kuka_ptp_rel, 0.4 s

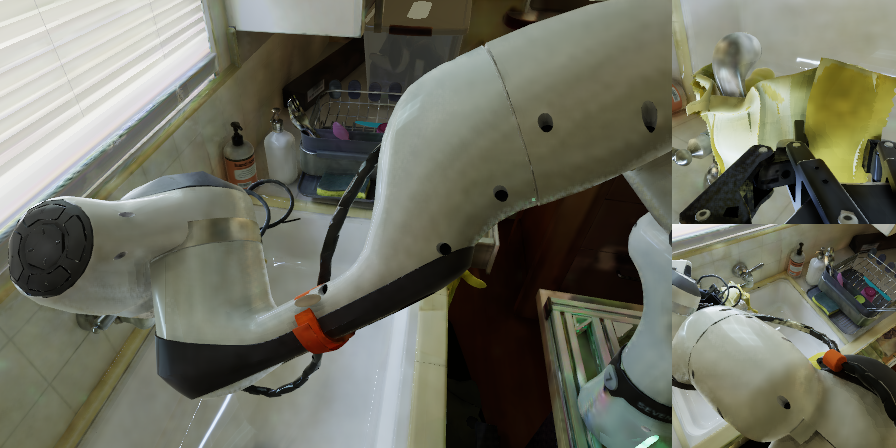R joints 42 30 -29 -90 -24 115 23, 683 85 344, 14 -56 -82, -3 82 -57, 39. Camera 391 433 828, 18 -73 -66, -97 -24 0

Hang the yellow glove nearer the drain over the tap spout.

PTP_REL {A1 0.46, A2 0.10, A3 -0.58, A4 -0.13, A5 0.31, A6 0.31, A7 -0.20}
GRIP(0.4)
